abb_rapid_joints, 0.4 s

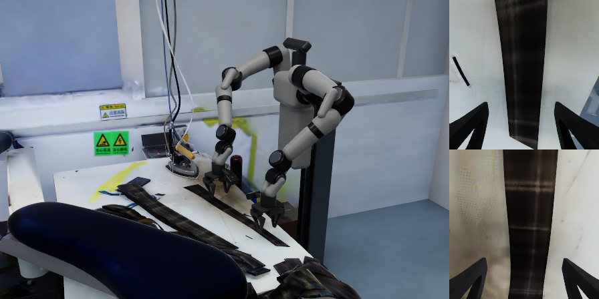R joints -76 -11 -106 -66 43 39 -35, 379 98 51, -1 2 -100, 96 29 -1, 71. L joints -41 84 -71 -106 2 21 -41, 301 395 36, 0 0 -100, -98 -21 0, 62. Camera 918 1636 837, -32 -88 -34, -94 34 0
T_ROB_R: MoveAbsJ [-76.0,-10.9,-106.4,-66.2,42.5,38.9,-34.6], vmax, fine, tool0;
T_ROB_R: g_MoveTo 70.6;
T_ROB_L: MoveAbsJ [-40.5,83.6,-70.9,-106.0,1.5,21.4,-41.5], vmax, fine, tool0;
T_ROB_L: g_MoveTo 61.7;

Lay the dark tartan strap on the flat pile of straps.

T_ROB_R: MoveAbsJ [-75.9,-11.4,-106.5,-65.1,42.3,38.9,-34.7], vmax, fine, tool0;
T_ROB_R: g_MoveTo 72.0;
